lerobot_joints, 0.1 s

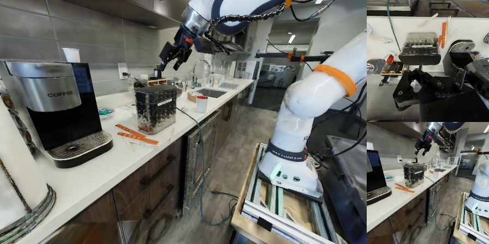R joints 0 -36 20 -146 0 147 17, 481 160 317, 57 2 -82, -3 100 0, 88. Camera 90 635 354, 49 -77 -40, -83 -55 5
{"j1.pos": 0.2, "j2.pos": -36.0, "j3.pos": 20.1, "j4.pos": -146.0, "j5.pos": 0.2, "j6.pos": 146.8, "j7.pos": 17.4, "grip.pos": 100}

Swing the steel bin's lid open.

{"j1.pos": 0.7, "j2.pos": -36.0, "j3.pos": 19.2, "j4.pos": -147.3, "j5.pos": -1.0, "j6.pos": 149.1, "j7.pos": 14.7, "grip.pos": 100}
